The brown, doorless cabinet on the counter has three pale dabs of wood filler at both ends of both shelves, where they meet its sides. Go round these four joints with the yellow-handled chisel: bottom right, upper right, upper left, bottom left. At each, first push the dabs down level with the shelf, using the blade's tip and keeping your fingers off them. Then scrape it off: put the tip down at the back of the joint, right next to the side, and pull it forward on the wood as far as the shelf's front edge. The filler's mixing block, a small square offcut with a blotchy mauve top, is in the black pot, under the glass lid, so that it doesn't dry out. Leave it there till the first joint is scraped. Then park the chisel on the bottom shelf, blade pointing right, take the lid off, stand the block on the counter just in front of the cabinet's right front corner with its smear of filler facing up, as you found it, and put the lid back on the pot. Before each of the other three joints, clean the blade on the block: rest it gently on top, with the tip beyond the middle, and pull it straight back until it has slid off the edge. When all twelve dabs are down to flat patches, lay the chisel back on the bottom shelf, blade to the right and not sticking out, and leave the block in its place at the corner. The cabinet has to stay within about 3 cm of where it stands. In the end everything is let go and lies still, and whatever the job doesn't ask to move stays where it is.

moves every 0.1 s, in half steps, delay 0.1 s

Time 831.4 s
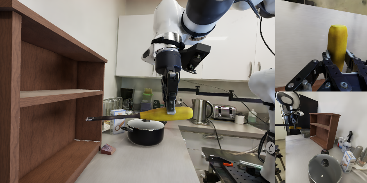C502 R519519343504597476490477403035e627408368

R499552595508502500490
R497552596507502499490
R496554598508502497490
R496552595510502499490
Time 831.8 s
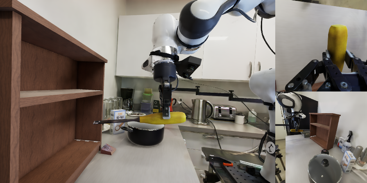C502 R520526355504597478486479403035e624408368

R496554598510502499490
R496552598510502499490
R497552596507502499490
R497552599508502497490
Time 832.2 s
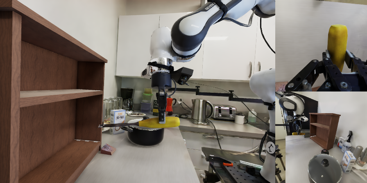C502 R520533368504598480482481403035e620408368

R496550600508502497490
R491548599508502497490
R490548600508502497490
R489550602508504497490
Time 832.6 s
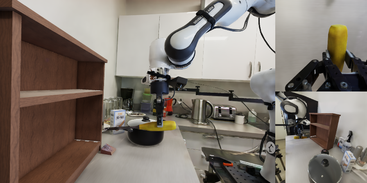C502 R521539380505598483478485404035e614409368

R487548598507504499490
R487550598506504497490
R487550598506504497490
R487550598506504497490
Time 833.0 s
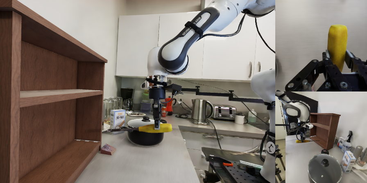C502 R521546393506599485474487404035e606411367

R484558595506502497490
R482566589506502497490
R483558571
R476568555
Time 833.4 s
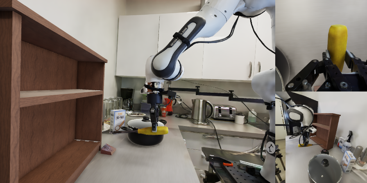C502 R520552403507599487470489405035e598413367

R470572541
R472560531e434536510
R472560525e438536511
R473556521
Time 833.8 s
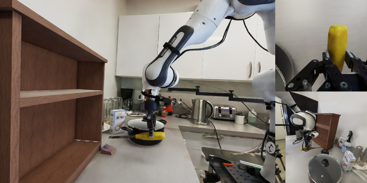C502 R517561408508599488470491405035e587418367

R479546518
R484536516
R487526513
R489520511500496500490
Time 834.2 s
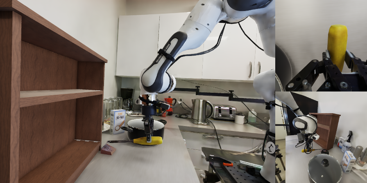C502 R515566409508599488470491405035e582421368

R492518511
R493518510
R493520510
R493520510499498499490
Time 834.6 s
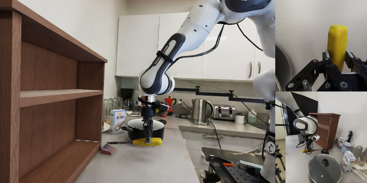C502 R515567409509599488470492405035e581422368

R494520511
R494522511
R494522508
R496520507
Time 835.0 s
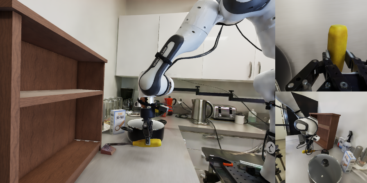C502 R515569409510599488469492405035e579424368

R494520508499496499490
R500500500500500500490
hold
hold
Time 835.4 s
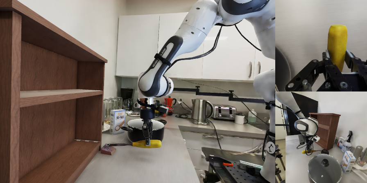C502 R515570409510599488469492405035e579424368

hold
R507502499
R514504497
R524506493
R535510490
R545514489
R551514486
R554512483
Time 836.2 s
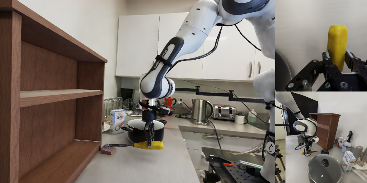C502 R519572408511599489469493405034e579424368

R552512482
R550506482
R548500480
R545494480499496504490
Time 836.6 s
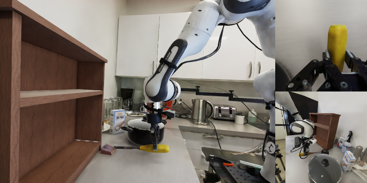C502 R525575407512599489468493406034e580423368

R545492480499496504490
R548450477499496504490
R551412477499496504490
R537402455497494506490
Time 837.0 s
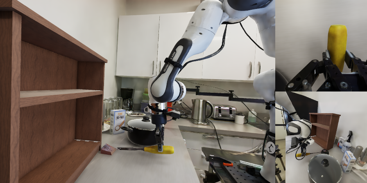C502 R530572406512599490468494405034e586419367

R525408424493494507490
R516428405489492506490
R509454398490492504490
R501474400492490503490
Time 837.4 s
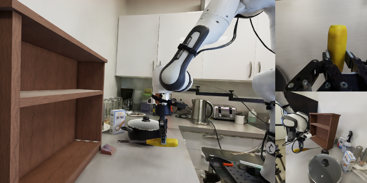C502 R531562397509599488471491405034e597413367

R494486401493490501490
R499492428494494500490
R493494428494494500490
R489494424493494501490
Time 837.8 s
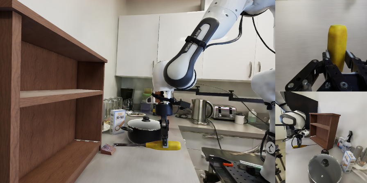C502 R529560384509599486476488404034e601412365

R484492411492494503490
R489494429493496504490
R487492428493496504490
R484494425493496504490
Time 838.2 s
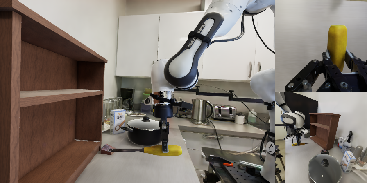C502 R526560371508598483479485403034e601412362

R480492415493494504490
R483494435496496504490
R477494432496494504490
R475494429494494506490
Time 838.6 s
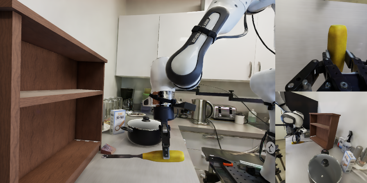C502 R524559360508598480482482403034e600412360

R469494418494494506490
R475498438496496504490
R473500436496494504490
R470504431496494504490
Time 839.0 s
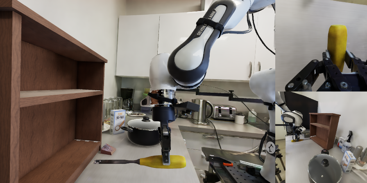C502 R522558350507597478485479403034e600412358

R466506421496494504490
R472508438497494503490
R469512435497494503490
R465512434497494503490
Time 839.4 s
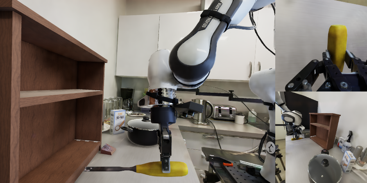C502 R518557338506597475489476404034e599412355

R459512422496494504490
R445516419496494504490
R434522422497492503490
R438526443499494501490
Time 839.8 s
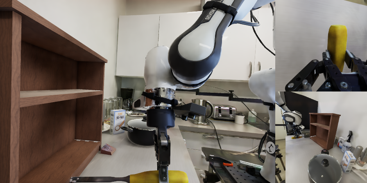C502 R513557326505596473493473404034e595414352

R426534458e428538476
R421538469499496499490e424544480
R426534480
R431534487
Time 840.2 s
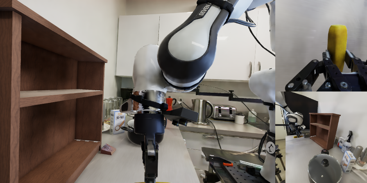C502 R503559320504596472495473404034e588418348

R439532490
R451528490499496496490
R465522490499496496490
R477518492500494494490
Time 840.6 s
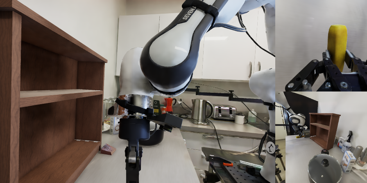C502 R496562319503596473496473404034e582422346

R489514492500494494490
R496512493500492494490
R497510494500492494490
R499510496501492496490
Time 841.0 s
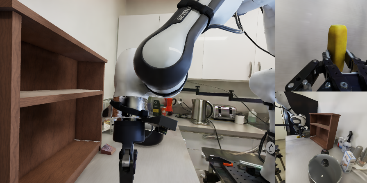C502 R494563317504596472497472404034e580423346

R499510496501492496490
R500510494501492496490
R500512494501492496490
R500512494501492496490
